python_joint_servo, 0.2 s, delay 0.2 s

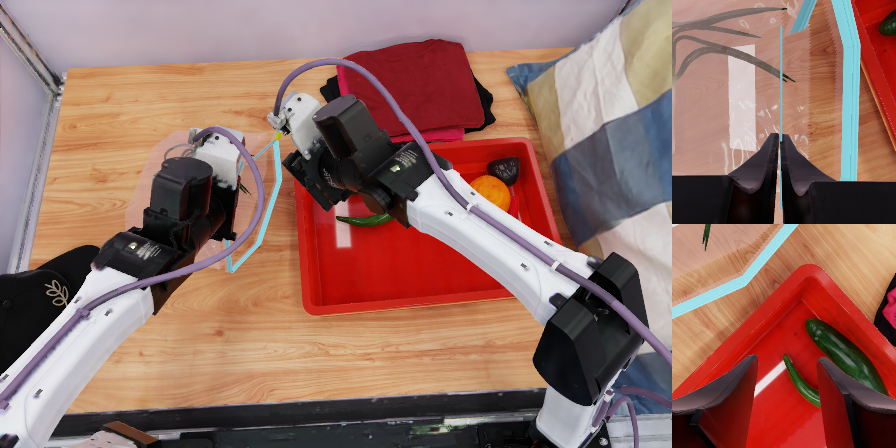R joints 39 110 96 -30 -2 -10, 401 19 167, 53 47 -70, 74 -67 11, 43. L joints -24 79 56 -16 -7 -1, 364 166 158, 75 -21 -62, -31 -95 -6, 2. Camera 11 17 866, 40 -2 -92, -5 -100 0
right.servo_j([0.686, 1.926, 1.672, -0.523, -0.028, -0.183])
right.gripper.move(0.043)
left.servo_j([-0.415, 1.386, 0.982, -0.272, -0.115, -0.015])
left.gripper.move(0.002)

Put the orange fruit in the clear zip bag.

right.servo_j([0.394, 1.935, 1.710, -0.901, -0.325, -0.807])
right.gripper.move(0.067)
left.servo_j([-0.313, 1.325, 1.134, -0.452, -0.016, 0.074])
left.gripper.move(0.000)
